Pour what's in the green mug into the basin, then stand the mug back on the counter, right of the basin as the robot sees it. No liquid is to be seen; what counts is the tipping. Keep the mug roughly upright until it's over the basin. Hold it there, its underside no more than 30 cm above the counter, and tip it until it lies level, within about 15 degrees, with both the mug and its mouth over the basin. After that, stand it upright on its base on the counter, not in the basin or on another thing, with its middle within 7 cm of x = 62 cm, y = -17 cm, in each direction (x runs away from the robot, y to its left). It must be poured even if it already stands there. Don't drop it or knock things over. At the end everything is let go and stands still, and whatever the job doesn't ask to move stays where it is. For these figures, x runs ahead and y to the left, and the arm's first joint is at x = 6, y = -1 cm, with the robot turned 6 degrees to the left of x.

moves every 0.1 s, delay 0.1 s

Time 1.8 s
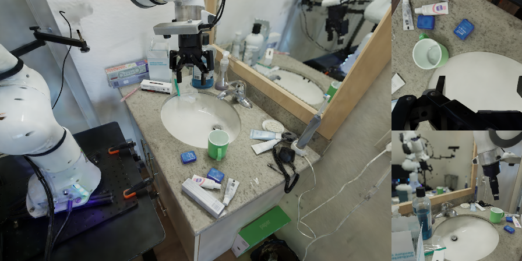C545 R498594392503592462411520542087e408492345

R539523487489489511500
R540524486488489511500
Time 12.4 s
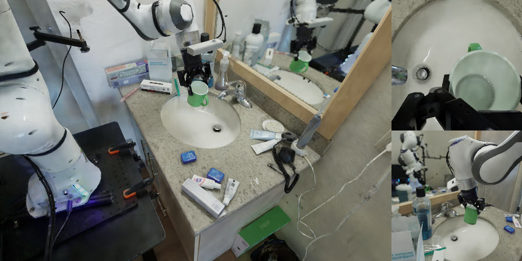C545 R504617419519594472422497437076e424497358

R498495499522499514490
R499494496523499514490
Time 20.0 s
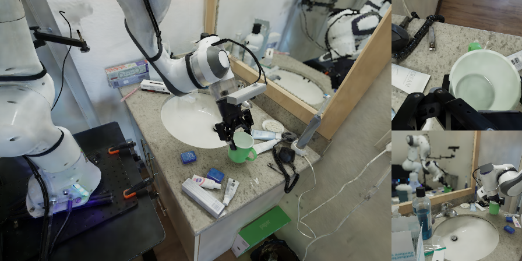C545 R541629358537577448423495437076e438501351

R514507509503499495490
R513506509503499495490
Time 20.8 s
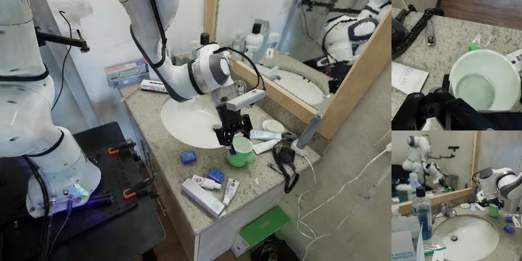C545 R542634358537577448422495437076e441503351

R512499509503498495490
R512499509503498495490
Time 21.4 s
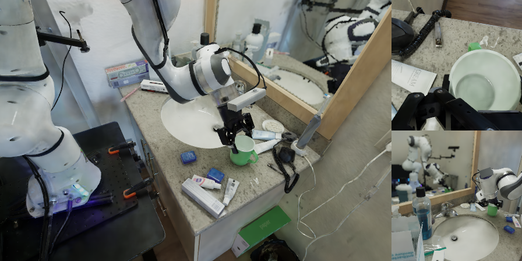C545 R544633360540577450423499436076e442503352

R501500502
hold
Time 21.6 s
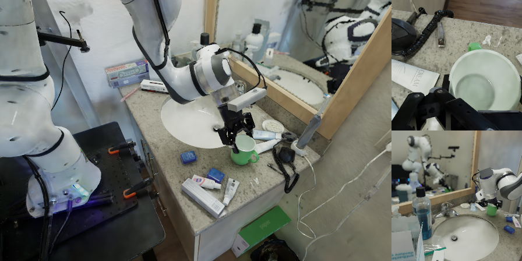C545 R545634360541577451423500436076e442503352

hold
hold
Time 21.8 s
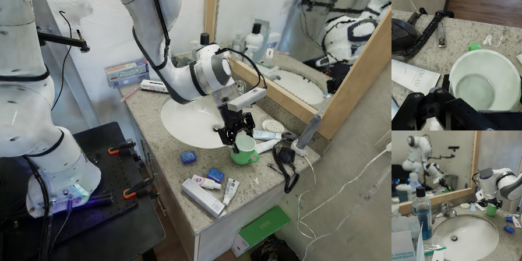C545 R545634360541577451423501436076e442503352

R499500500499500500514
R499500500499500500511
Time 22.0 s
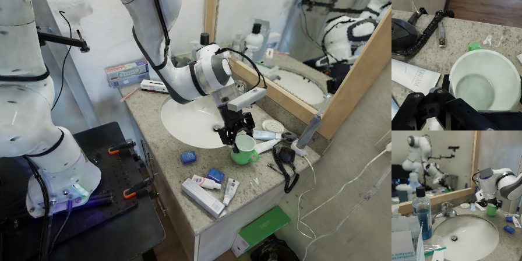C545 R545634361541577451423501436076e442503352

R499500500499500500511
R499500499500500500506
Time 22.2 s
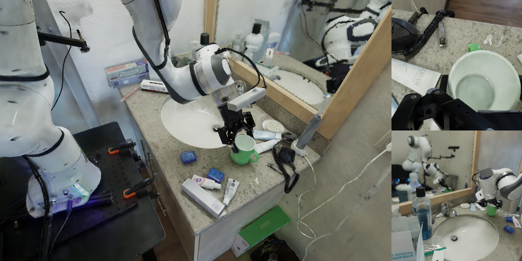C545 R545634361542577451423501436088e442503352

hold
hold
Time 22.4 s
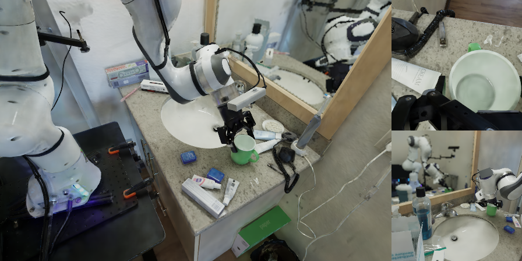C545 R545634361542577451423501436087e442503352

hold
hold
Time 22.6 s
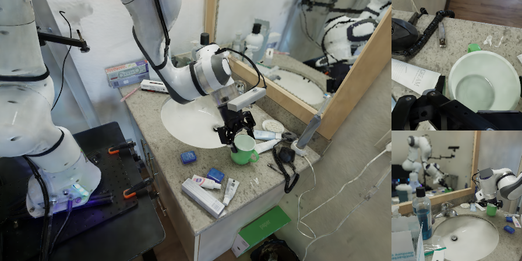C545 R545633361542577451423501436087e442503352

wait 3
R495487504
R491474509
R489452512
R485434512
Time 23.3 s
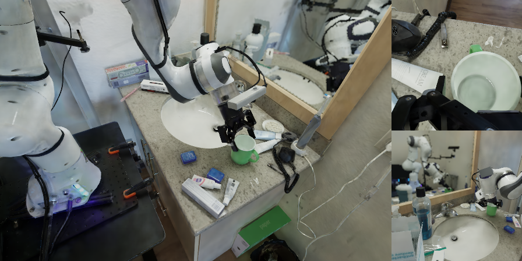C545 R545630363543576452423503436087e440502352

R484430507498500502500
R483433501498499503500
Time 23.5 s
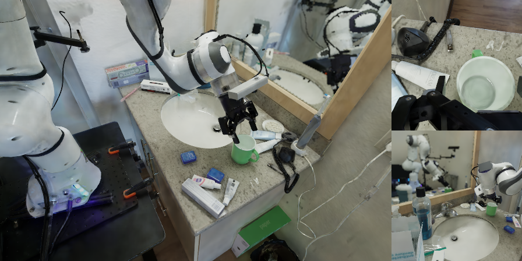C545 R546620365544576452423504436087e435499350

R483451497498499504500
R484467496499500505500
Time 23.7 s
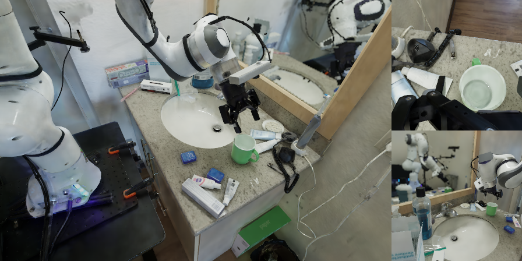C545 R545610365544575451423504436087e429497349

R485483496499500505500
R486493498499500505500
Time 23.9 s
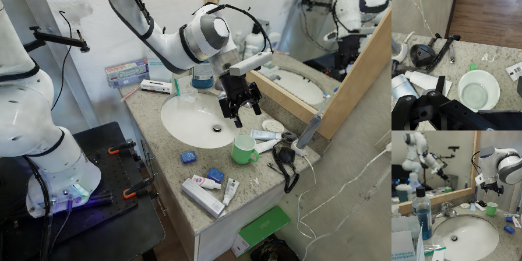C545 R545606365544575451423504436087e427496348

R487498499499499505500
R488499499499499505500
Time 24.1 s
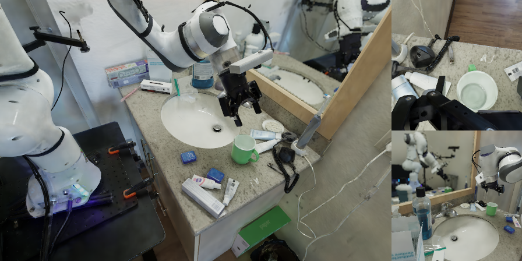C545 R544606364544576451423504436087e426496348

R489499499499499504500
R489498499499500504500
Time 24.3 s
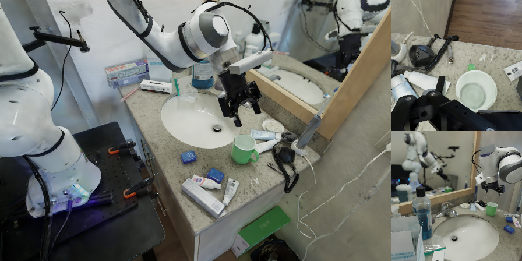C545 R544607364543576451423503436087e426495348

R491497499499500503500
R494497499
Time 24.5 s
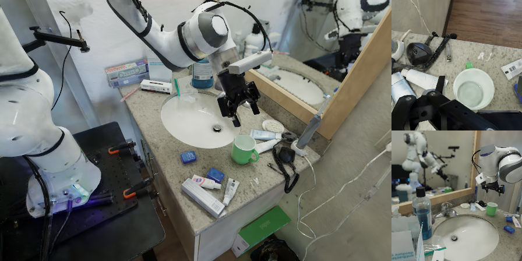C545 R542607364542576451423501436087e426495348

R497498499
hold
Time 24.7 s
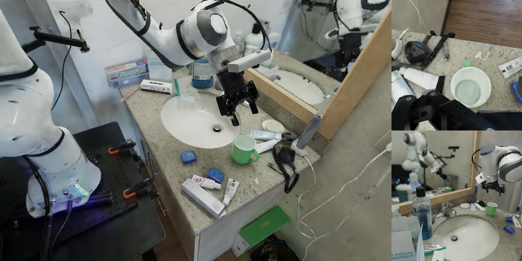C545 R541606364541577451423500436087e425495348

hold
hold
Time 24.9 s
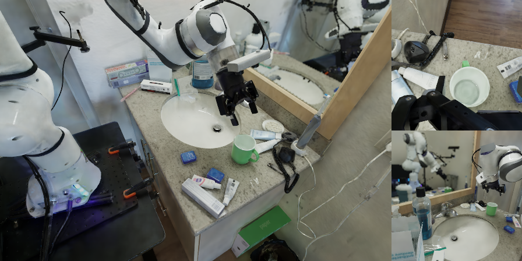C545 R541606364541577451423500436087e425495347

hold
hold
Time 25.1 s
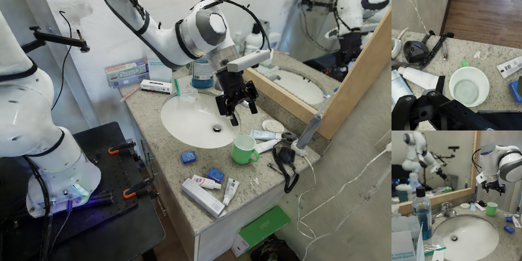C545 R541606364541577451423500436087e425495347

hold
hold
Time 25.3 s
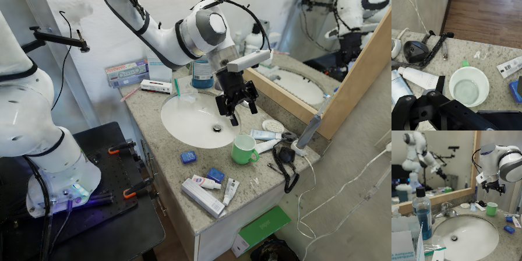C545 R541606364541577451423500436087e425495347

hold
hold
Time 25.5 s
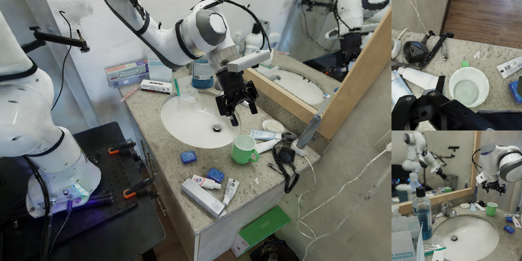C545 R541606364541577451423500436087e425495347

hold
hold
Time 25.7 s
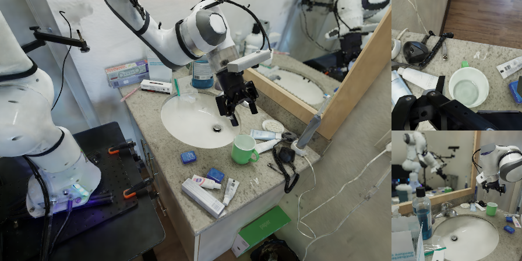C545 R541606364541577451423500436087e425495347

hold
hold
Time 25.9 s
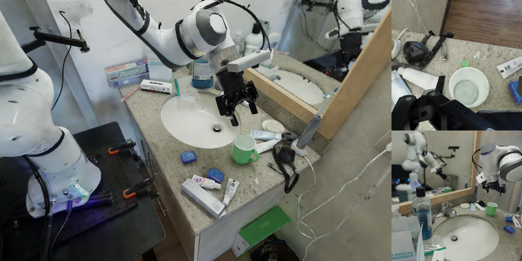C545 R541606364541577451423500436087e425495347

hold
hold
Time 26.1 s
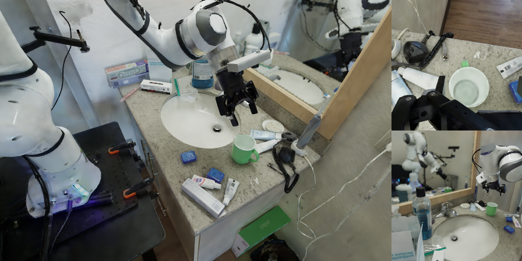C545 R541606364541577451423500436087e425495347

done
